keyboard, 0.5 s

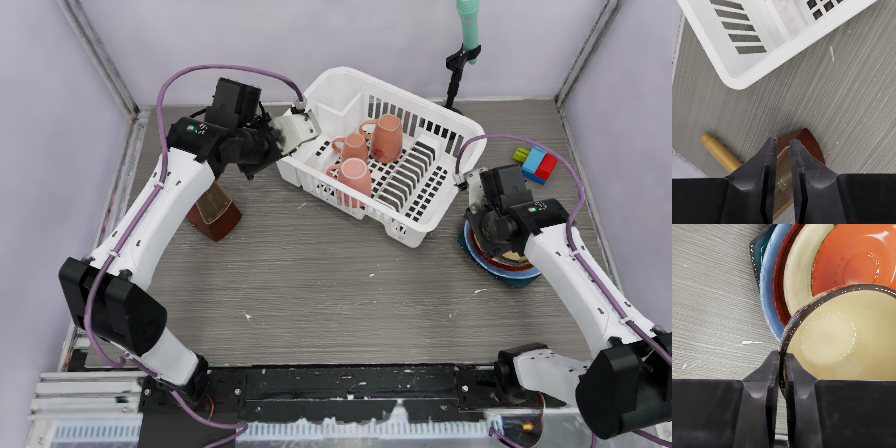R 282 820 417, 3 89 46, 91 -21 36, 6. L -150 702 546, 33 77 55, 41 41 -82, 12. Camera 944, -2 87 50, 100 2 0

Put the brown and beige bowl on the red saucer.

R> d29 f4 w25 q3 j1 x6
